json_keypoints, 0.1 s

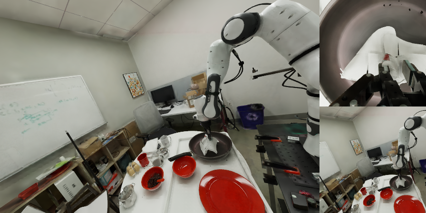R 480 -105 99, 0 -1 -100, -30 95 -1, 28. Camera 255 603 625, 62 -75 -21, -77 -54 -35
{"arm": {"points": [479.5, -104.2, 219.5, 487.0, -128.1, 99.7, 472.6, -82.6, 99.3]}}

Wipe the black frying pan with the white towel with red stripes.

{"arm": {"points": [478.6, -113.5, 194.5, 481.5, -123.4, 74.6, 475.1, -104.4, 74.5]}}
